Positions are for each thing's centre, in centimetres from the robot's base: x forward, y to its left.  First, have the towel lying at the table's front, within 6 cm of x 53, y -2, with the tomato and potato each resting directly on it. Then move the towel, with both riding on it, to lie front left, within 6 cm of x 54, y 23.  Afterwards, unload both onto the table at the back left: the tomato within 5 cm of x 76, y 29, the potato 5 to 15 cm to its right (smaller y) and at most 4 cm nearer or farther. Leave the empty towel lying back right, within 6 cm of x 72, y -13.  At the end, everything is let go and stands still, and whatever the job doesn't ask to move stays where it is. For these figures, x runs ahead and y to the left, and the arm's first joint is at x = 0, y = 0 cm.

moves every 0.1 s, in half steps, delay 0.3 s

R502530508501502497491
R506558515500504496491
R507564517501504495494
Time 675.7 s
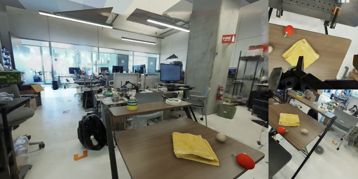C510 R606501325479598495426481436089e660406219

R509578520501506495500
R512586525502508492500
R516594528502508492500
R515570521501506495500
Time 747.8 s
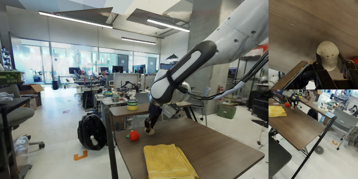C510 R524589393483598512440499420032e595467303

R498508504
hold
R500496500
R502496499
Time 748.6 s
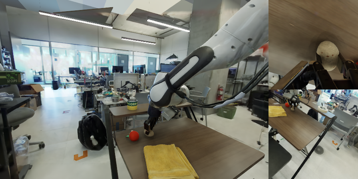C510 R523593394483598512440499420032e595471303

R502498496
R502498496
R502498496
R502498496499500498540
R502498496499500498540
R502498496499500498540
R502496499500500500539
R507462492500500500529
R513430486500500500519
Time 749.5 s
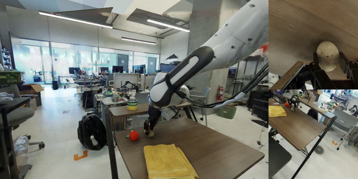C510 R523593394483598512440499420047e595471303

R514414469501484497510
R514412453500470496500
R514430432499456491500
R510448418499450491500
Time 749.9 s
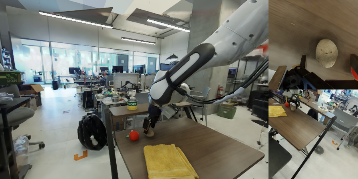C510 R523589394483598512441500420080e595468303

R505466409499446491500
R503478406501444490500
R500484408501444490500
R499488410502444492500
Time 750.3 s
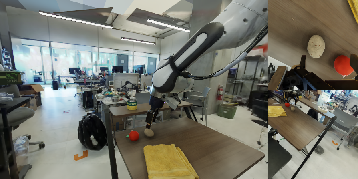C510 R524578387484598509457501410081e597456300

R496490414502444492500
R495490415503442494500
R494490418505442493500
R492490419505442493500
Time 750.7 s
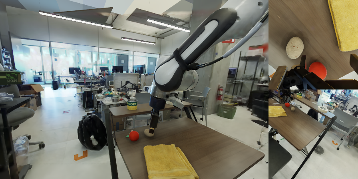C510 R523577373487599504482502402081e598449297

R491490420505444493500
R489490421504444495500
R487488422504444495500
R488488424504444495500
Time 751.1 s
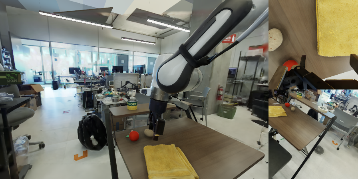C510 R522577361490600501509502400081e598444294

R488488424506442494500
R488488424506442494500
R488490424503442494500
R486492425503444494500
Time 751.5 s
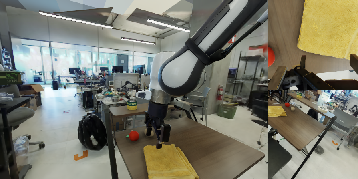C510 R521577350493600499532501405081e598441292

R486496427503444494500
R486500432504446495500
R488498451505458497500
R490510467504474500500
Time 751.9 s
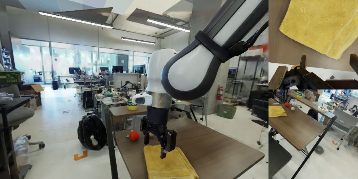C510 R520578336498600498559499420081e597438288

R489516481504484502500
R489522488504490502500
R484524493505492504500
R477524497506494506500
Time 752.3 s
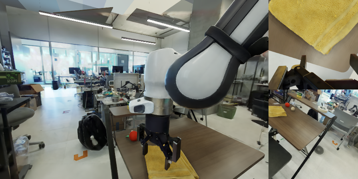C510 R520580327502600498573497431081e596437286

R474526499507494508500
R473526502507496508500
R476526502506496506500
R476524502506498506500
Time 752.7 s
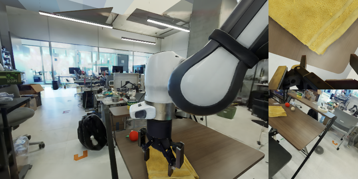C510 R521582325504600497574495433081e595438286

R475520505507498508500
R473516509507498508500
R474512511507500508500
R475508512507500508500
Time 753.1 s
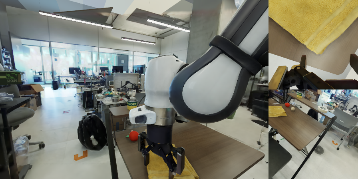C510 R521585323504600497575495434081e594439287

R475506512507500508500
R475506512506500506500
R477506511506500506500
R480506509505500504500
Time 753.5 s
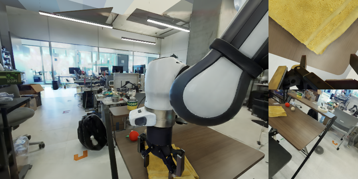C510 R520586323503600497575495434081e594439287

R483506507
R487504505
R490502503
R494500501
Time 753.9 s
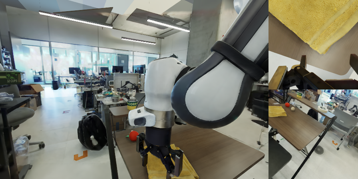C510 R519586324501600499575498434081e594440287

hold
hold
hold
hold
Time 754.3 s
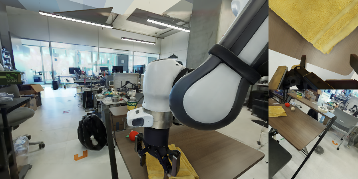C510 R518587324501600500575499434081e593441287

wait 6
R509516495500498500500
R515532489500494500500
R516550488500492500500
R513560490501490502500
R507558496502492503500
R502550503502492503500
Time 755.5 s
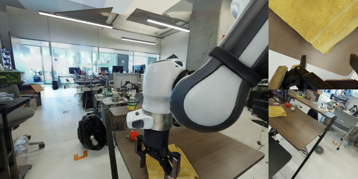C510 R518588324501600499576499435081e593441287

R508532521502494503500
R513516539502494503500
R531506561504494502500
R547502577505494504500
